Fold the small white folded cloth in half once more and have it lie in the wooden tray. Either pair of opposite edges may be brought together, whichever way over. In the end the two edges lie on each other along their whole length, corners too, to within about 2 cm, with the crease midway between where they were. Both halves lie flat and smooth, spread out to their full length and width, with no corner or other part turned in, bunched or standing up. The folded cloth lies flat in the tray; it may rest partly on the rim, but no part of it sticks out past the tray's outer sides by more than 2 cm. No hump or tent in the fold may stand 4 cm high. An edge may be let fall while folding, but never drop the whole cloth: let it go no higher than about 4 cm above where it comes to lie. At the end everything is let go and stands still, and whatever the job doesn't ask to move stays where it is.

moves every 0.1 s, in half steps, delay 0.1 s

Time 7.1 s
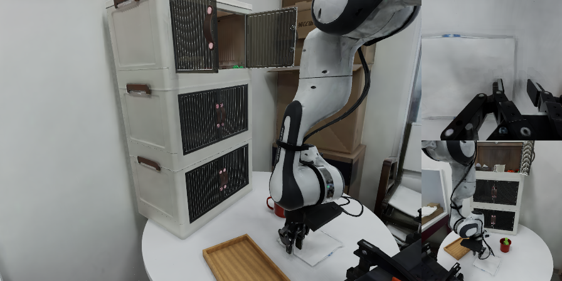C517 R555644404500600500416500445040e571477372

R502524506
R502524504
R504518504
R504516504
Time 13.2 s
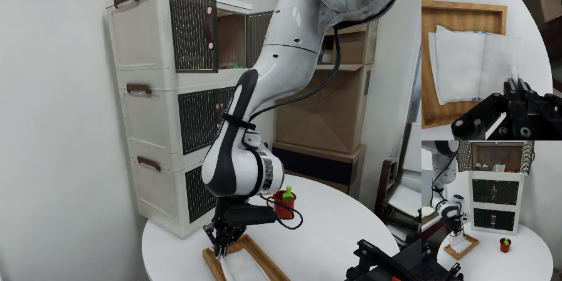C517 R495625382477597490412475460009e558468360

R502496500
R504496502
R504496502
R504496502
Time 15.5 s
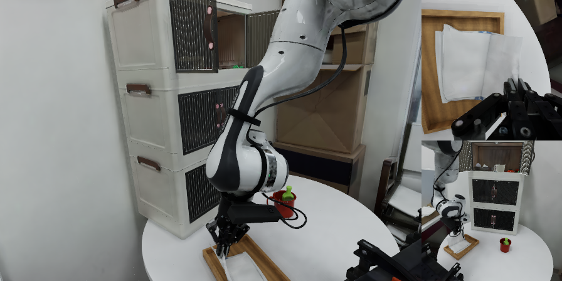C517 R498624381473595486412470464009e566468365

R563508539489508540492
R549524535491510540492
R533536529493510542492
R510532520497508536492
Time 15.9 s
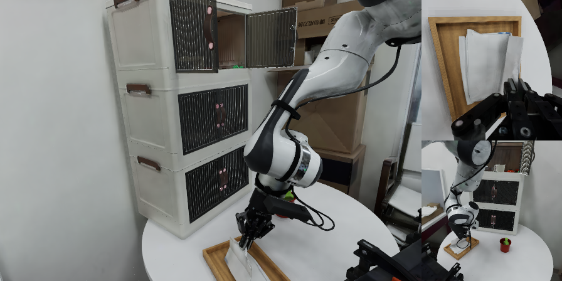C517 R513624386456588480417452472009e596475379

R510540524497510534492
R507542528499510530492
R503542534501510528492
R497534534502508524492
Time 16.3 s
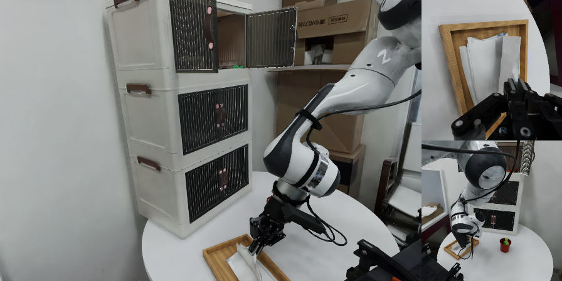C517 R519629386445581478422441477009e613486382

R493530534502506520492
R491524534502506518492
R491522534504504516492
R491520532504504514492
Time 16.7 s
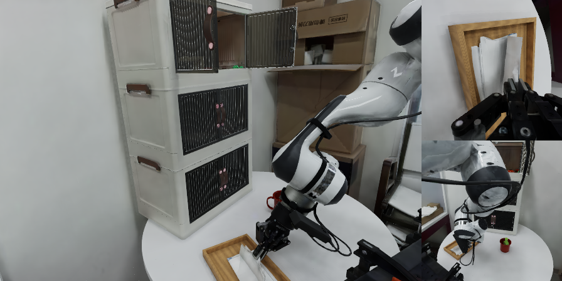C517 R522634387440577479425437479009e621494382

R493518532504504512492
R493520530504504512492
R495520530504504512492
R495520528504504512492
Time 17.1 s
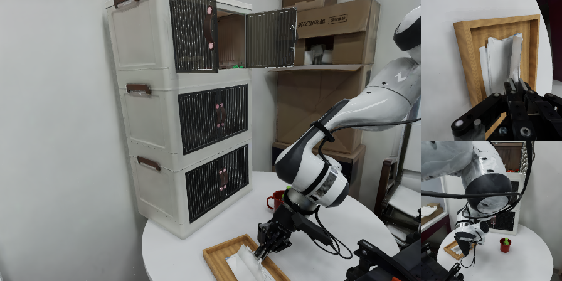C517 R523635389438576479427435480009e623497382

R494516526504502510492
R492512524504502510492
R490510524504502508492
R490508524504502508492
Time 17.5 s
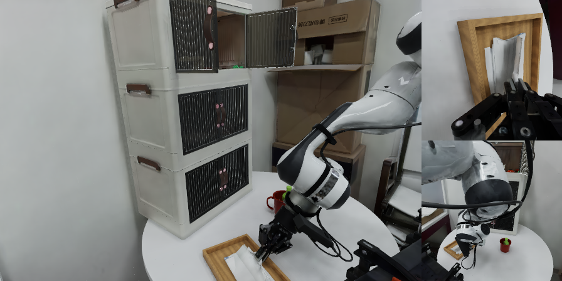C517 R524637389437575479427434481009e625499381

R490506522504502508492
R490506520504502508492
R492504514502502506492
R494502508
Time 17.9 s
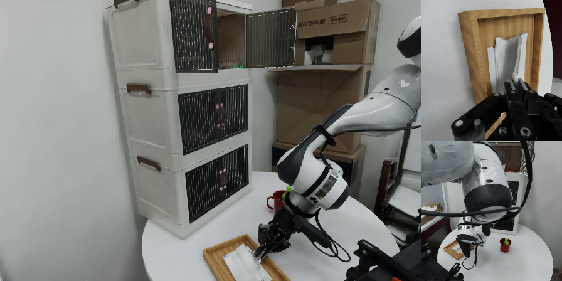C517 R523638391435574480429432480009e626501381

R496500504
hold
R500496498
R502496498
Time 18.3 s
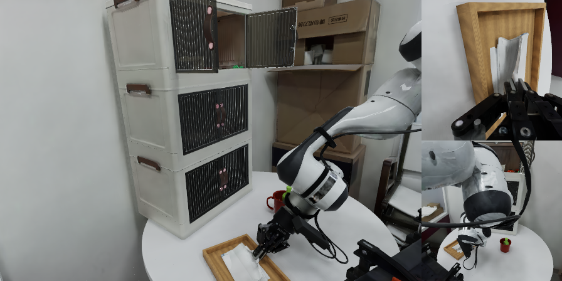C517 R522638392434573481430431480009e627503381

R502498496
R504498496
R504498496
R504498496
R504498496
R504498496
R504498496
R504498496
R504498498
R504498498
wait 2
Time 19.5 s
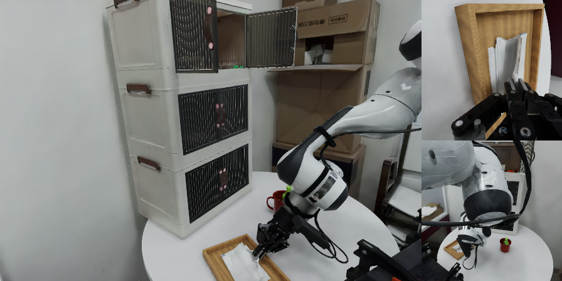C517 R522637392434573481430431480009e627503381

hold
hold
hold
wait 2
R498502502500500500537
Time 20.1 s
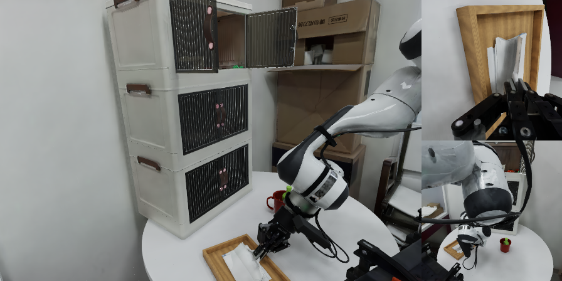C517 R522637392434573481430432480009e627502381

R498502502500500500537
R498502502500500500534
R500502502500500500525
R500502502500500500515
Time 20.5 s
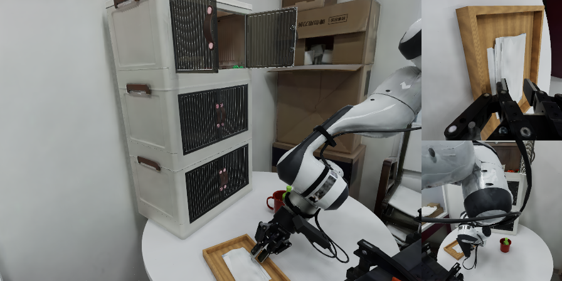C517 R522637391434573480430432480034e627502381

R500502504500502500507
hold
hold
hold
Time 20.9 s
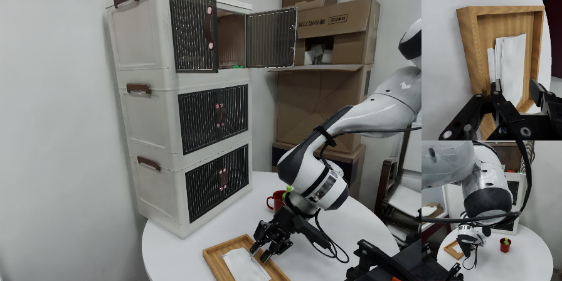C517 R522637391435573480430432480046e626502381

hold
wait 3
R504486502502500494500
R512472506504498490500
R518430508510496476500
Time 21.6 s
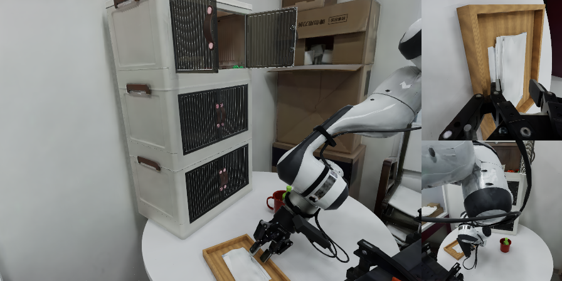C517 R522637392435573481429432480046e626500381

R526392506515492464500
R524360498517490454500
R522342490517488446500
R524378486515490456500
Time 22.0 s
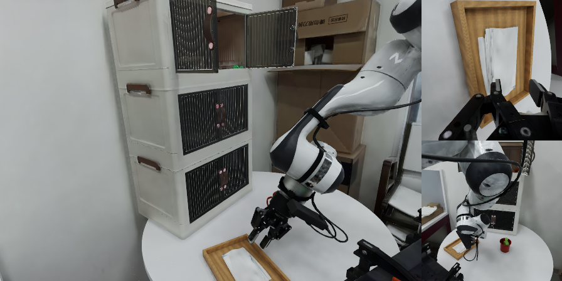C517 R522626395444581483422442476046e617485381

R528418487511492470500
R534460487506496482500
R540492487500498490500
R538508487
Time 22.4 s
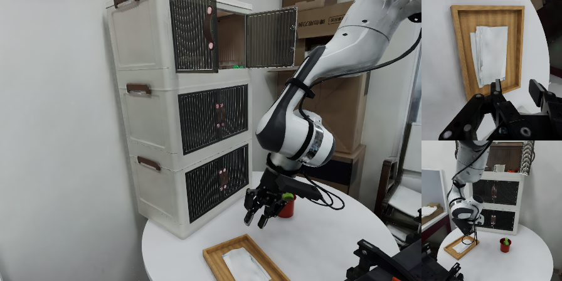C517 R521612395457590487416456470046e602462375

R526510486
R512504488
R502496492
R496494498
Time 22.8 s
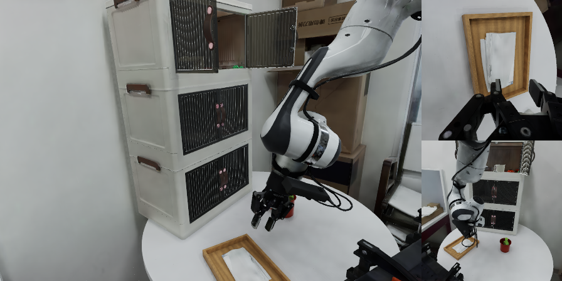C517 R526614393460590487414457471046e602462375

R496494500
R496494502
R496494502
R498496502
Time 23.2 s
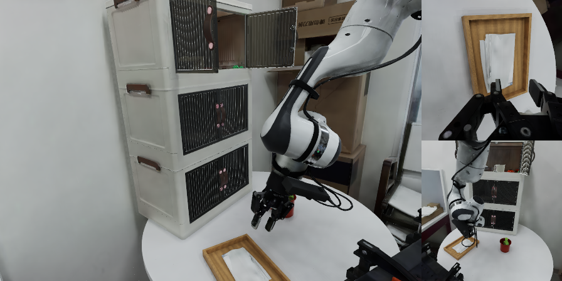C517 R526613393460590486414457471046e602461375

hold
hold
hold
hold
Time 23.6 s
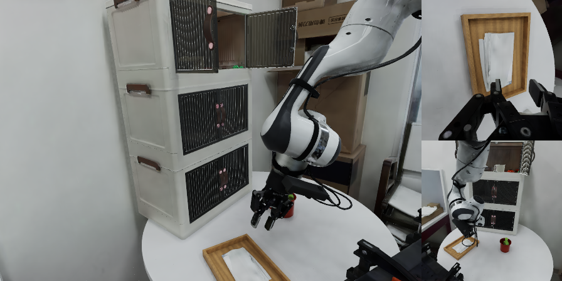C517 R526613394459590486415457470046e602461375

hold
hold
hold
hold
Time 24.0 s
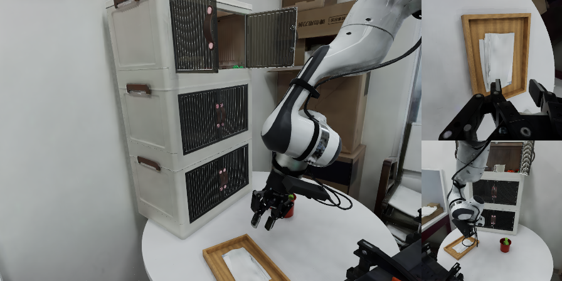C517 R526613393459590486415457470046e602461375

hold
hold
hold
hold
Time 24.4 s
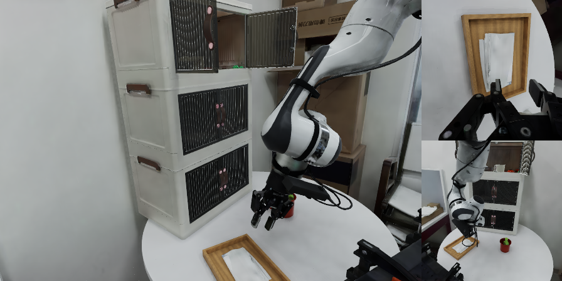C517 R526613393459590486415457470046e602461375

hold
hold
hold
hold
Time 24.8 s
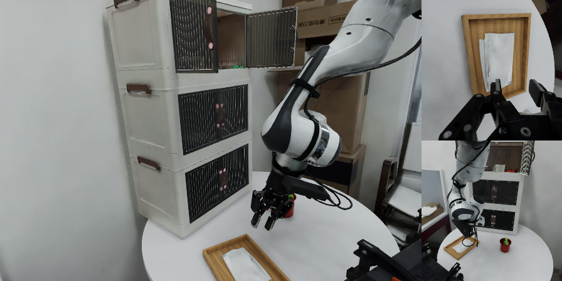C517 R526613393459590486415457470046e602461375

done
